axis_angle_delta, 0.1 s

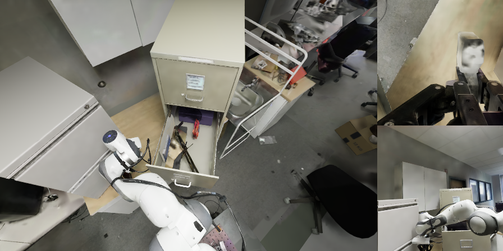R 737 82 215, 1 -7 -100, 83 56 -3, 15. Camera 284 -8 1178, 42 -28 -86, -55 -83 0

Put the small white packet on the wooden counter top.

position: 0.7 0.2 -4.7; rotation: -0.76 -0.34 -0.56 0.9; gripper: 0.0
